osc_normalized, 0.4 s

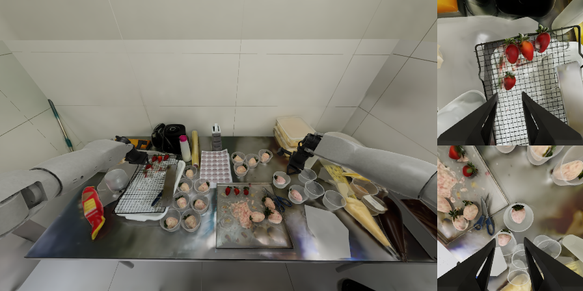R 675 -315 170, 9 15 -98, 86 -51 0, 51. L 747 512 143, 34 -6 -94, -16 -99 0, 43. Base. Camera 151 61 780, 77 1 -64, 1 -100 0

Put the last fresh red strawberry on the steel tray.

[0.000, 0.000, 0.000, 0.000, 0.000, 0.000, -0.16, 0.032, 0.020, -0.144, 0.007, 0.004, -0.042, 0.03, 0.000, 0.000, 0.000]
